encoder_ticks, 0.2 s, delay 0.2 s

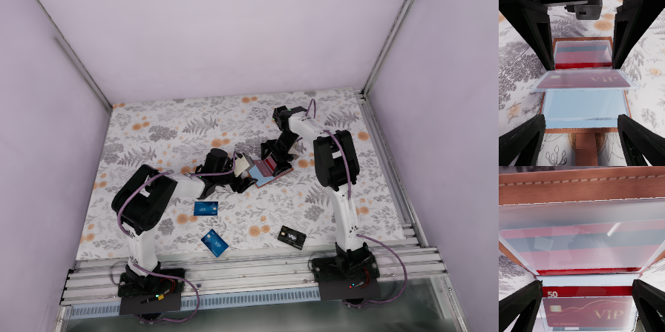R joints 18 134 106 -68 -28 81, 383 -105 25, -23 42 -88, -91 -42 3, 84. L joints -35 115 53 24 25 18, 351 -27 33, 34 -76 -55, -91 -42 1, 70. Camera -119 -12 912, 50 -1 -87, -7 -100 -2
2247,3575,3257,1272,1726,2969,84,1648,3355,2649,2325,2334,2252,70

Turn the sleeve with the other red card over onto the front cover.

2247,3575,3257,1273,1726,2969,70,1630,3380,2686,2315,2315,2237,70
